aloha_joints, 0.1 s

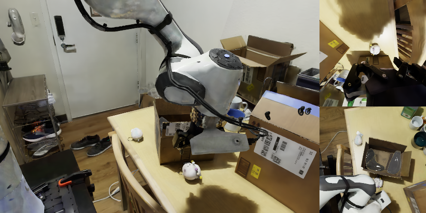R joints 7 12 -27 -133 36 141 -112, 507 -140 165, 13 25 -96, -89 46 0, 85. Camera 130 -469 594, 51 71 -48, 82 -57 3
[0.125, 0.211, -0.477, -2.317, 0.621, 2.460, -1.946, 0.99]

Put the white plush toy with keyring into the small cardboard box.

[0.076, 0.315, -0.440, -2.233, 0.702, 2.421, -2.070, 1.00]
